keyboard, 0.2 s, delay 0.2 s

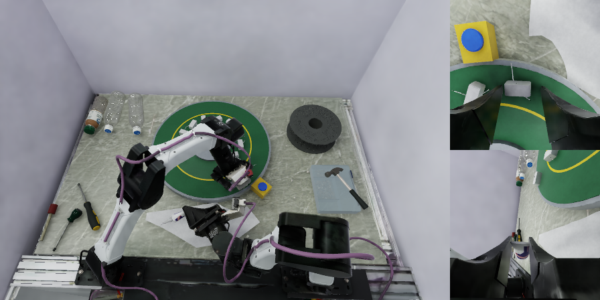R -107 752 276, -50 9 86, 35 93 11, 26. L 28 811 393, 42 81 -42, -77 7 -63, 59. Camera 867, 0 84 54, 100 0 0

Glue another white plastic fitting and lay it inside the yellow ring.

R> x6 L> a1 r1 s1 x11
